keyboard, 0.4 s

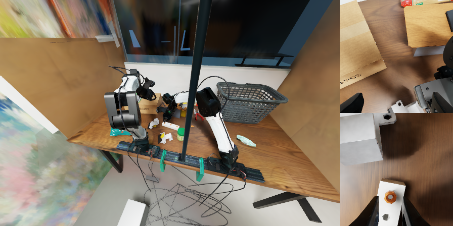R -44 559 597, -38 92 10, 21 -2 98, 24. L -140 363 638, 37 71 59, 85 0 -53, 70. Camera 621, 0 63 78, 100 0 0

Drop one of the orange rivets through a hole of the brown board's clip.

R> d1 f11 s1 k1 l1 x1
